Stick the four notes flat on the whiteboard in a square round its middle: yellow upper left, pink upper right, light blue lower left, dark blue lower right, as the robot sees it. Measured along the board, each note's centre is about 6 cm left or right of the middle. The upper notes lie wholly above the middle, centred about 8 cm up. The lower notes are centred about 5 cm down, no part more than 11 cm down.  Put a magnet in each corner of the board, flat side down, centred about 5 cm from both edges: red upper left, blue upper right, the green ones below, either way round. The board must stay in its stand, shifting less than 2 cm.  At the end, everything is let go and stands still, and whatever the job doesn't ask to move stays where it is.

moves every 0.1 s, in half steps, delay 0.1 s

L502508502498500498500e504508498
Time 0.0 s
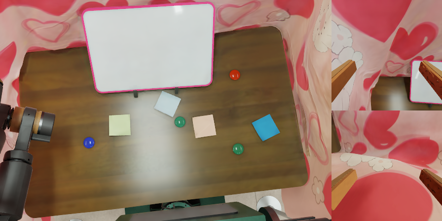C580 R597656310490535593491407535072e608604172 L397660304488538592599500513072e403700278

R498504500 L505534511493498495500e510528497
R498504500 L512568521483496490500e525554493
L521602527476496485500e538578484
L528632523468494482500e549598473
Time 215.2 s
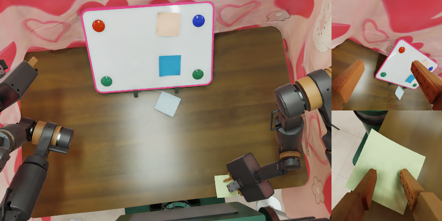C580 R553781233456586476451500587026e566651283 L412692312511565575582451531053e408721272

hold
R500498502
hold
hold
hold
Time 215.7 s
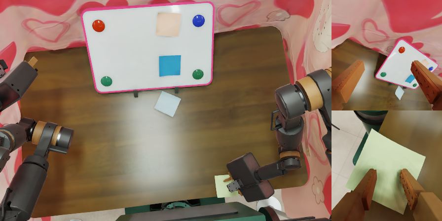C580 R554781233456587476451500587026e566651283 L412692312511565575582451531053e408721272

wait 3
R500502498
R498506498
R498504498
R503502494
R503500492
R507498491
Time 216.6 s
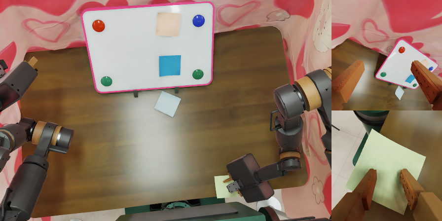C580 R553781232456586476452500587026e565652283 L412692312511565575582451531053e408721272

R510496487
R510498485
R510500483
R505504489
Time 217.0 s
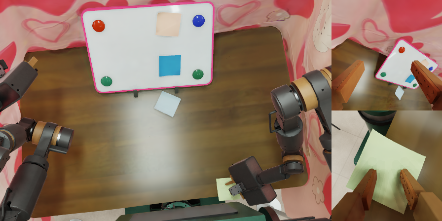C580 R555781229456587476451500587026e564653283 L412692312511565575582451531053e408721272

R500504496
R500488498
R500476500
R498470500500500500540
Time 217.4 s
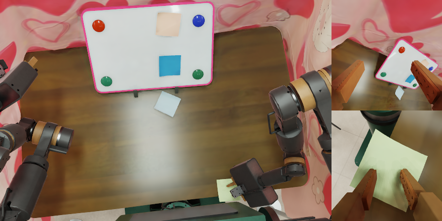C580 R556779229457587476451500587026e565651282 L412692312511565575582451531053e408721272

R496466500500500500540
R496458500500500500536
R498450502500500500525
R498470504502500502513e509458477
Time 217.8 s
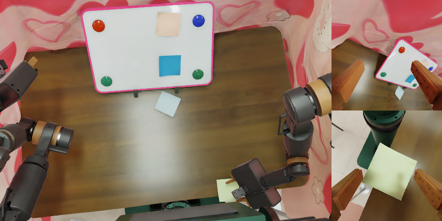C580 R556770228458587475451501587070e567642279 L412692312511565575582451531053e408721272

R496492502e493492489
R500500498
hold
hold
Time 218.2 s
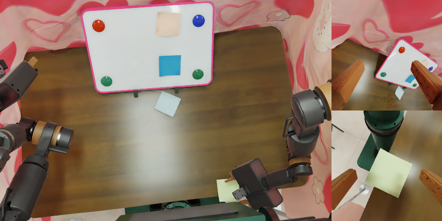C580 R555769228456586475451500587072e568638277 L412692312511565575582451531053e408721272

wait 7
R500502502500500500460
R500504502500500500460
R498504502500500500464
R498506502500500500475
